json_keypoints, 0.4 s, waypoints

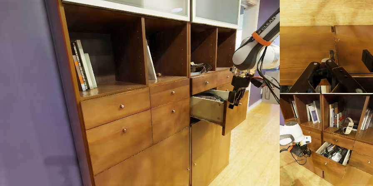R 433 -127 203, 18 0 -98, -18 98 -3, 54. Camera -10 614 474, 90 -39 -22, -41 -91 -8
{"arm": {"points": [412.0, -127.7, 320.6, 439.8, -163.5, 203.5, 426.6, -90.6, 201.5]}}

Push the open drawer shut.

{"arm": {"points": [411.7, -185.5, 315.3, 443.2, -217.5, 198.0, 429.4, -144.9, 197.8]}}
